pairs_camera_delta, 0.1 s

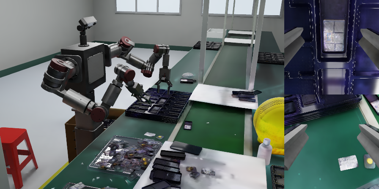R 19 44 1829, 41 52 75, 79 21 -57, 65. L 168 -8 2283, -6 97 23, -94 -13 33, 70. Camera 820, 0 -94 -34

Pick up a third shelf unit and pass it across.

R: position x=+0 y=+0 z=+0 grip=+1 | L: position x=-16 y=+33 z=-95 rotation rx=-4.5 ry=+3.3 rz=+5.3 grip=+2
